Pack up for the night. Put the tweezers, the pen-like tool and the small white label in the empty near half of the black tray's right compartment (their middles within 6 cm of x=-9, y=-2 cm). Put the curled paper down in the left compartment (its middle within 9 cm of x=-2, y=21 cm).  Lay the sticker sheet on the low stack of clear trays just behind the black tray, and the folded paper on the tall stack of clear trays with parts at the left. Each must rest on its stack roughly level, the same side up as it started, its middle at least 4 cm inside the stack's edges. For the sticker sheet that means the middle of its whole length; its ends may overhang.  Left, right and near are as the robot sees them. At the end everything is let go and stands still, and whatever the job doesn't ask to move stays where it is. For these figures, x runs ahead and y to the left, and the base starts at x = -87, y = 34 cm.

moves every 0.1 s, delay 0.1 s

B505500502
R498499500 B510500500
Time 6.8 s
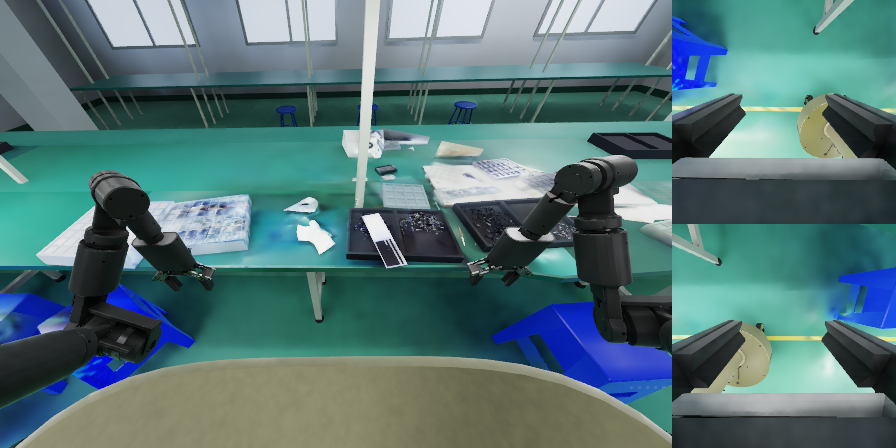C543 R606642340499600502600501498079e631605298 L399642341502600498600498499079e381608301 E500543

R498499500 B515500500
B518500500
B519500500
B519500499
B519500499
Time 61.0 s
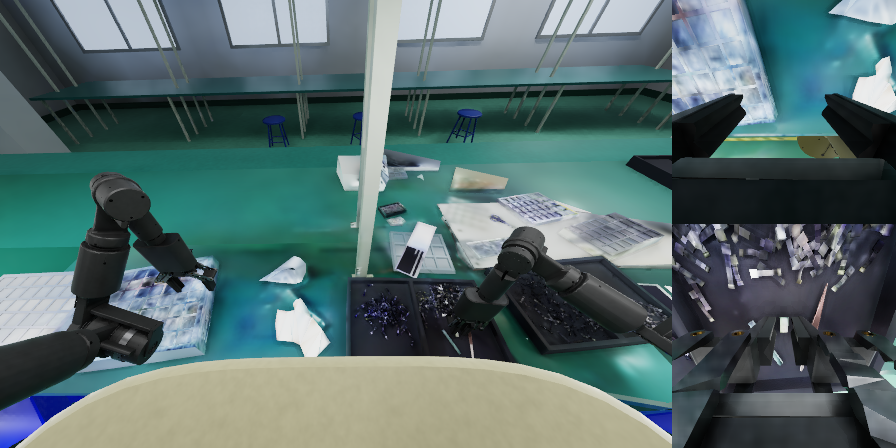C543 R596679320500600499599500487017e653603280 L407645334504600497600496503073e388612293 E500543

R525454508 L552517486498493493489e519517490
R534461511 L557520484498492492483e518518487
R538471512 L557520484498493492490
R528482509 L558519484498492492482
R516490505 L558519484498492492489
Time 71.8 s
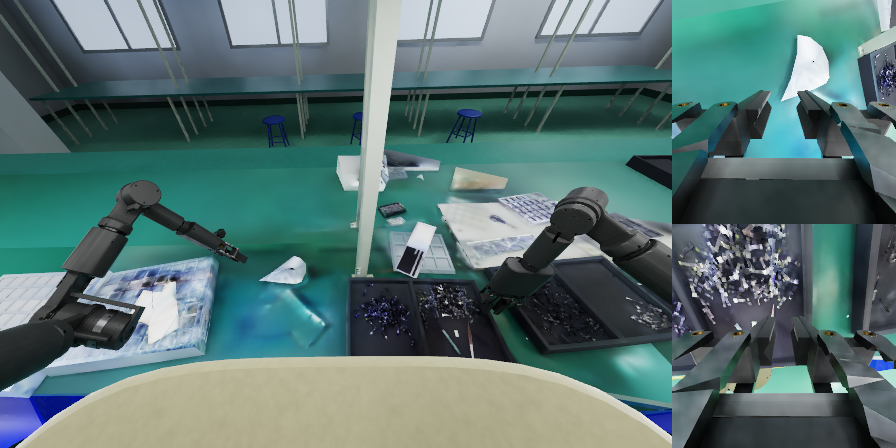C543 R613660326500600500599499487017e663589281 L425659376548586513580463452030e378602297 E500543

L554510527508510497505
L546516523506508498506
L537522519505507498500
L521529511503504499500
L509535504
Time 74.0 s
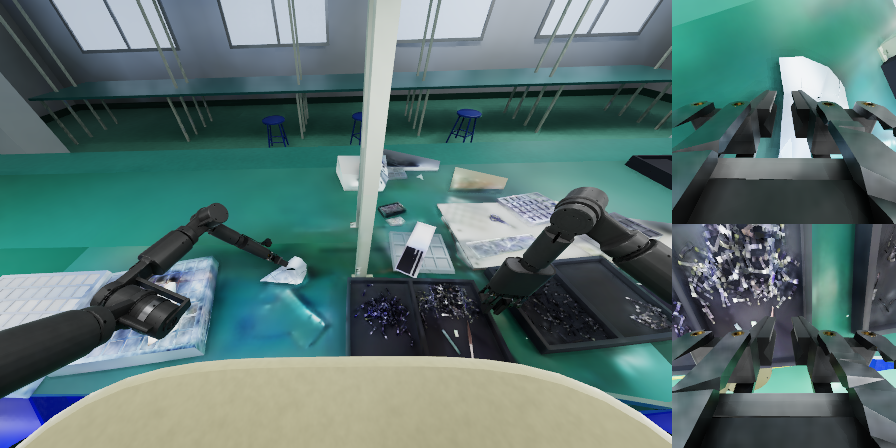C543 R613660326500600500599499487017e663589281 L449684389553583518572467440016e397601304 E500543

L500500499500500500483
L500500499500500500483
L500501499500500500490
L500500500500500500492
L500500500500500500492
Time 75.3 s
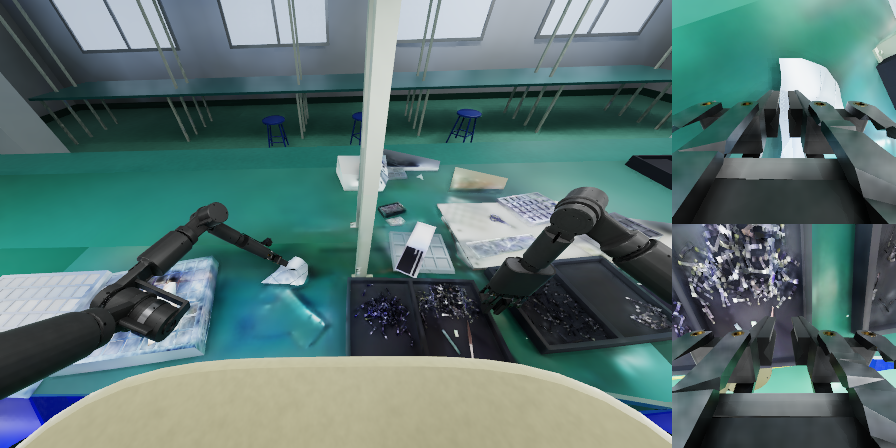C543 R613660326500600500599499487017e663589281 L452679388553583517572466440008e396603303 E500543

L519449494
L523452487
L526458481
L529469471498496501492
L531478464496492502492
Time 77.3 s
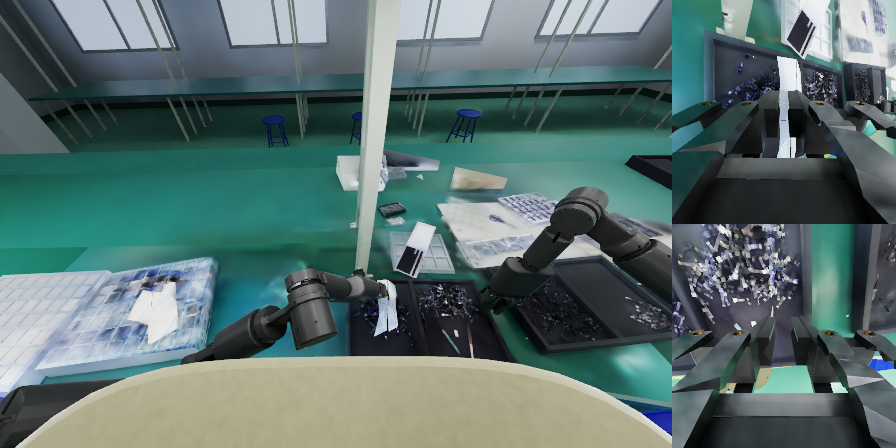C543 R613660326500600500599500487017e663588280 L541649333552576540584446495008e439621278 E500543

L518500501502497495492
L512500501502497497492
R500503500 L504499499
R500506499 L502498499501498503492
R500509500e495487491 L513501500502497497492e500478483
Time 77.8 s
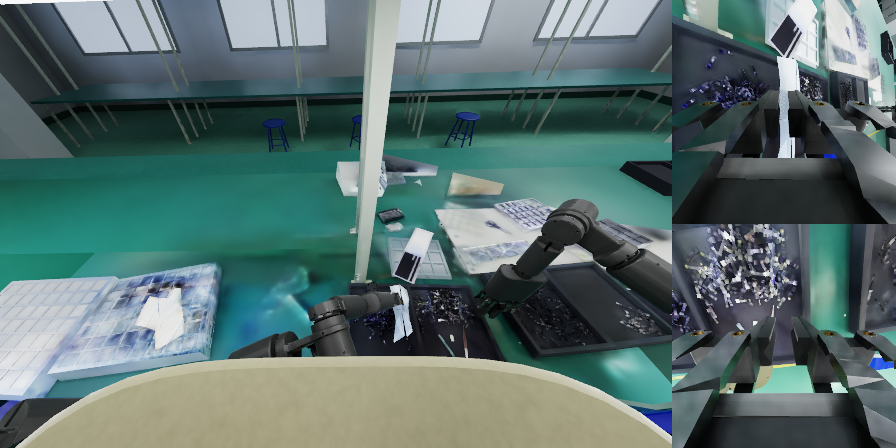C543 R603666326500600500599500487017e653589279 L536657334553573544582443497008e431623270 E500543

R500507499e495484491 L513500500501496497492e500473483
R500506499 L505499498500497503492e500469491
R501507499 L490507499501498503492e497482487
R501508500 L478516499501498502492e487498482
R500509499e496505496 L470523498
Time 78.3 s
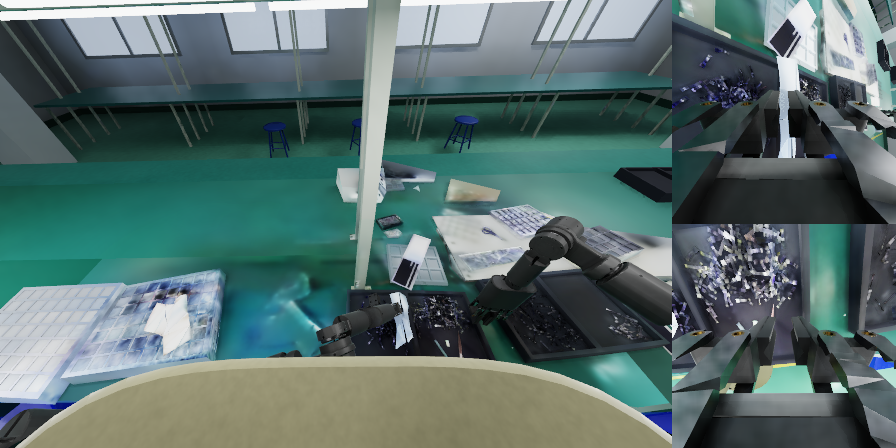C542 R607676330500600500599500486017e656594281 L538673337551572547582442499008e432629267 E500543

R500511500e497508497 L466528499
R501510499 L468529499e477513479
R500507500 L471529499e482511476
R500504500 L476529498
L481527499
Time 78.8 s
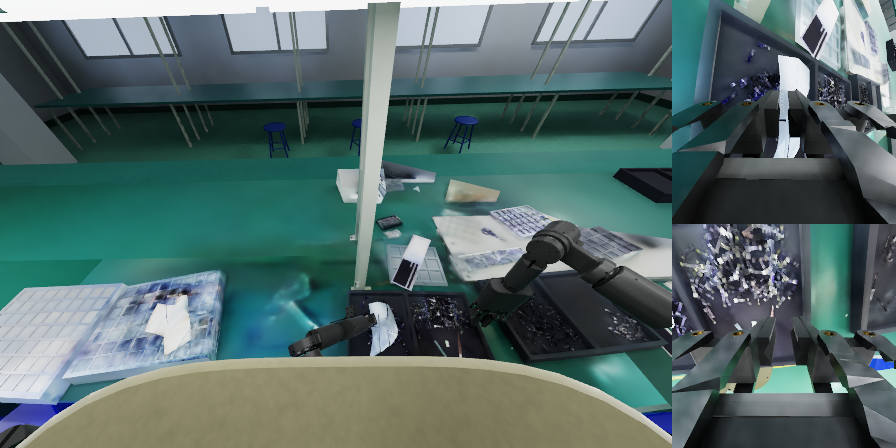C542 R607680330500600500599500487017e656596280 L523689337551572547582442499008e420636258 E500543

L487521499
L491517500e500502487
L496509500500500500514e504501489
L500501499499500500514
L500499500500500500512
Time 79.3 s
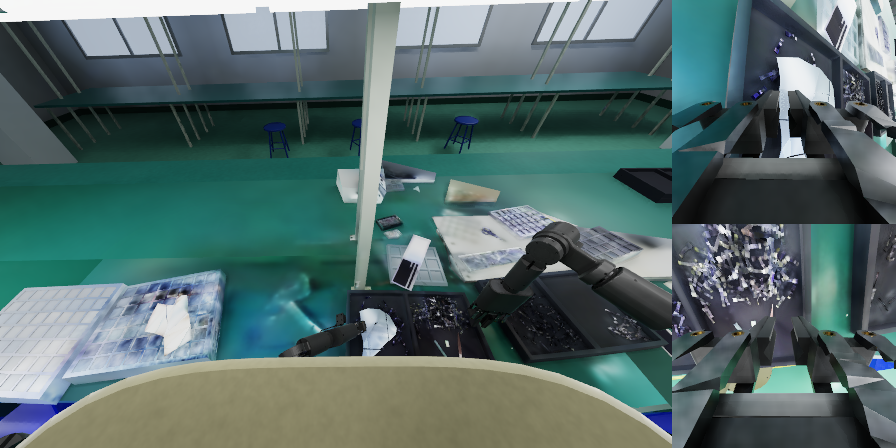C542 R607680330501600500599499487017e655596280 L518697336551572547582443499017e417637253 E500543

hold
hold
hold
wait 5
L494488500
L488475500
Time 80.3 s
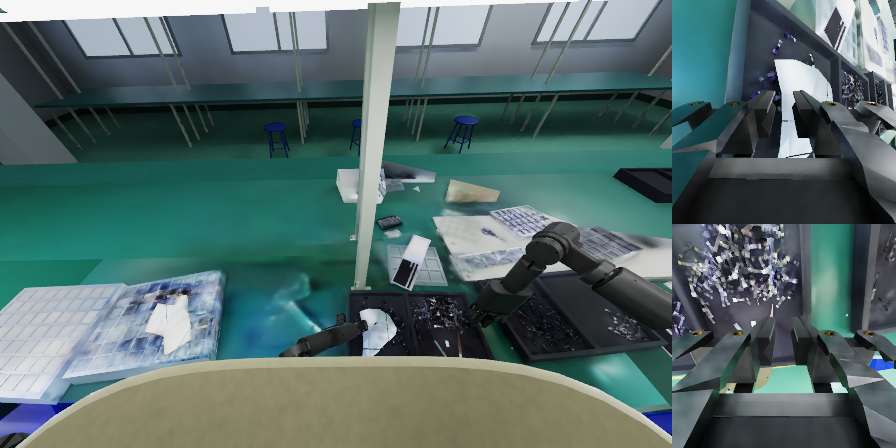C542 R607680330500600500599499487017e655596280 L517694336551572547582442499019e416637254 E500543

L475466500498500503500
L463462499495500505500e494500505
L463464498495500505500e498499506
L466469498495500504500
L477480499497500503500
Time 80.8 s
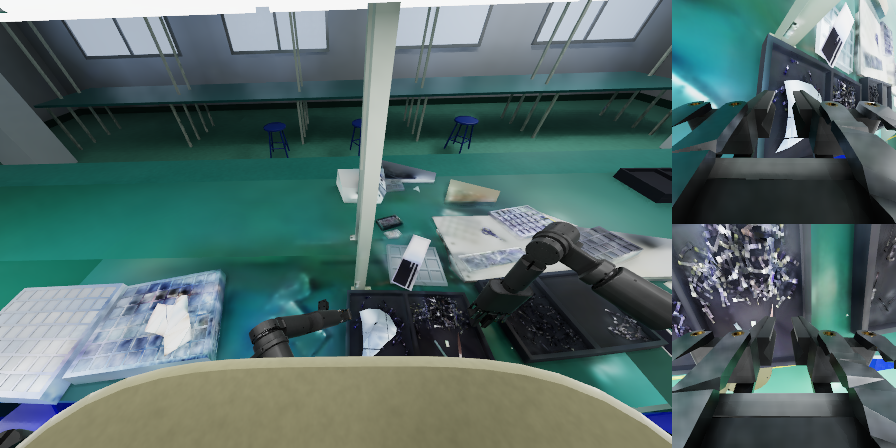C542 R607680330500600500599499487017e655596280 L502677336546578542585448503019e413637256 E500543

L487489500498500502500
L494495499
L499498500
hold
hold
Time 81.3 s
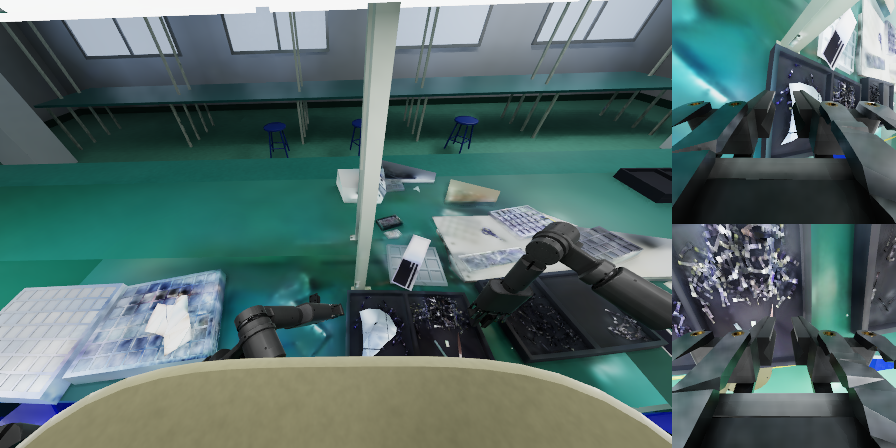C542 R607680330500600500599499487017e655596280 L497672336545580540586450504019e412637260 E500543

hold
hold
hold
hold
hold
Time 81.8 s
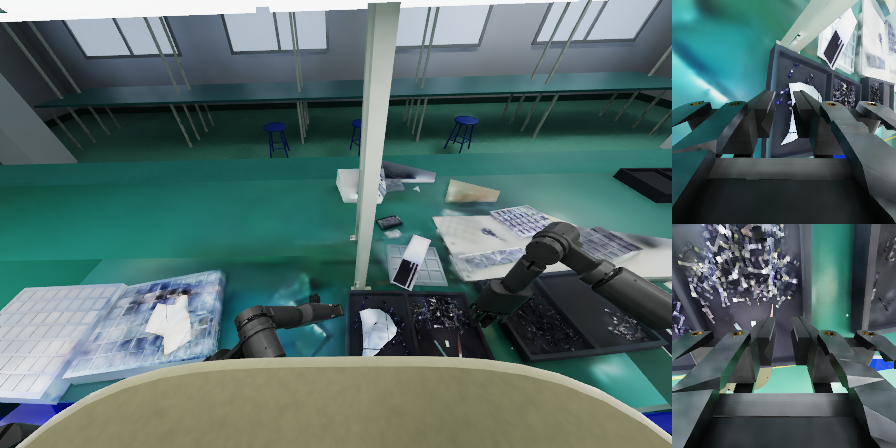C542 R607680330500600500599499487017e655596280 L497672336545580540586450504019e412637260 E500543

hold
hold
hold
hold
hold
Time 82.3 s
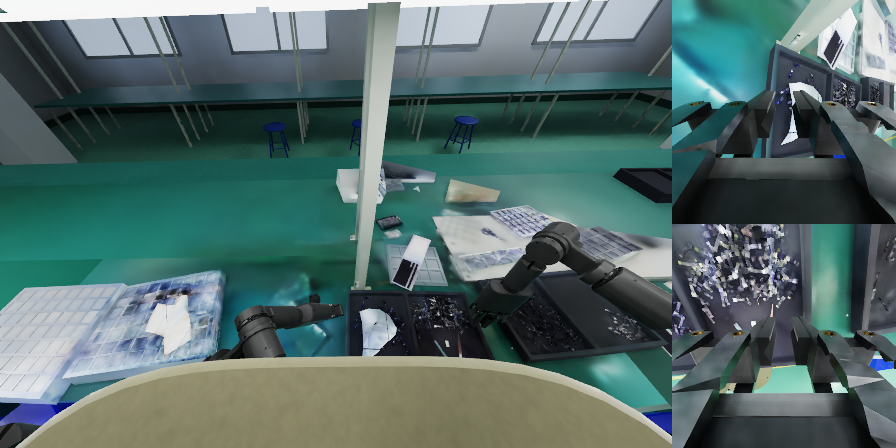C542 R607680330500600500599499487017e655596280 L497672336545580540586450504019e412637260 E500543

done
